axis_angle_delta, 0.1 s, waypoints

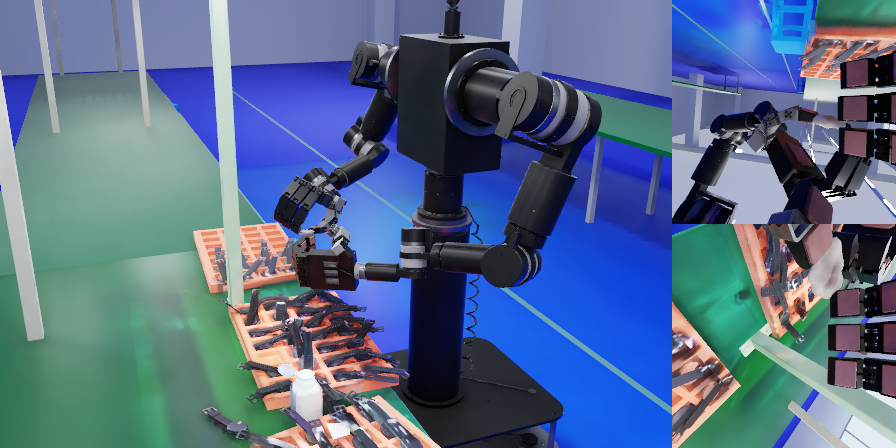R 371 -183 216, 0 93 -37, 96 10 25, 45, tips -26 92 160, -28 139 167, -32 159 141, -33 179 115. L 350 -60 234, 28 -58 77, -33 69 64, 60, tips -24 -98 158, -22 -158 170, -27 -181 147, -27 -198 118. Camera 940 1680 945, -32 -88 -34, -94 34 0

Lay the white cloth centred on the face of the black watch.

right position: -0.3 1.5 2.0; rotation: 0.37 -0.39 0.85 3.0; gripper: 4.5; thumb: -0.1 0.0 0.0; index: 0.1 0.0 0.0; middle: 0.0 0.0 0.0
left position: 0.0 0.0 0.0; gripper: 5.9; thumb: 0.1 0.0 0.0; index: 0.1 -0.1 0.1; middle: 0.1 -0.1 0.1; ring: 0.1 -0.1 0.1
